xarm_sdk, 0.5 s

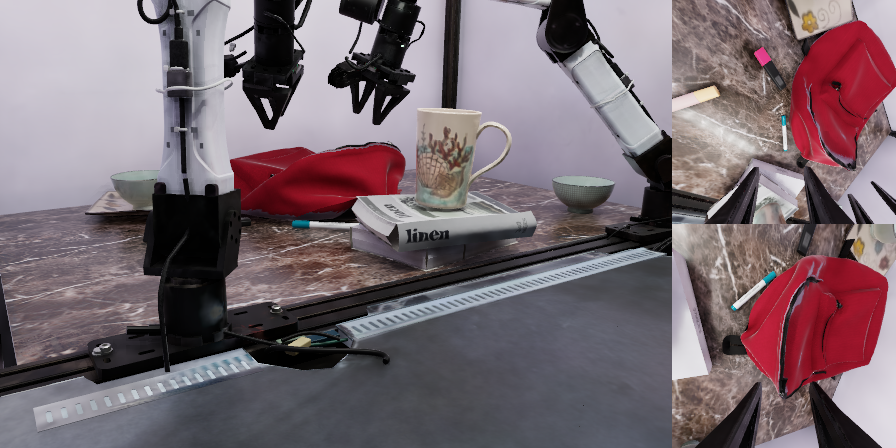R 343 -37 195, 31 16 -94, 92 19 34, 50. L 302 166 202, 37 -14 -92, 67 -65 36, 46. Camera -552 563 269, 83 -49 -25, -51 -86 -1
right.set_servo_cartesian([343.1, -36.6, 195.0, 160.2, -5.1, 103.4])
right.set_gripper_position(451)
left.set_servo_cartesian([302.3, 165.8, 201.9, 158.5, -8.4, 49.1])
left.set_gripper_position(418)

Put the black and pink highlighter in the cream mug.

right.set_gripper_position(456)
left.set_servo_cartesian([344.1, 200.6, 164.6, 164.5, 7.3, 58.5])
left.set_gripper_position(424)
